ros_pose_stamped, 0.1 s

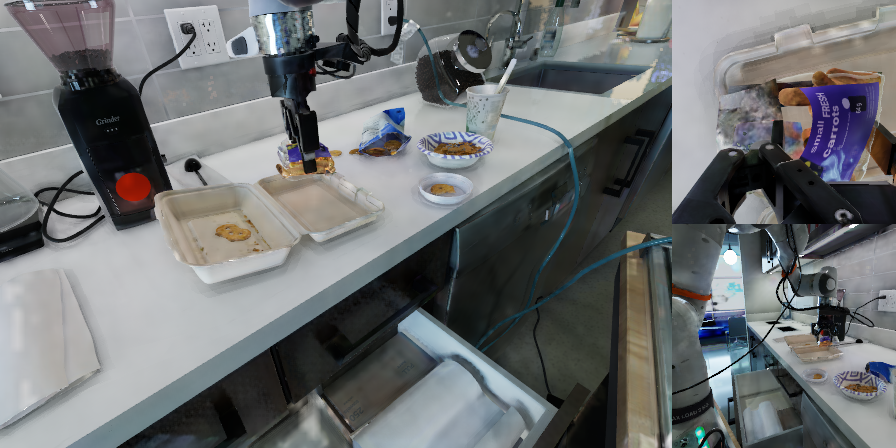R 609 77 77, -3 2 -100, -83 56 4, 59. Camera 239 466 301, 52 -65 -56, -81 -58 -8
pose: {position: {x: 0.6094, y: 0.0772, z: 0.0766}, orientation: {x: 0.469, y: -0.883, z: -0.016, w: 0.010}}
gripper: {position: 0.0592}

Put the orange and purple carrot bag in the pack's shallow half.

pose: {position: {x: 0.5825, y: 0.0884, z: 0.0676}, orientation: {x: 0.550, y: -0.835, z: 0.001, w: 0.001}}
gripper: {position: 0.0210}
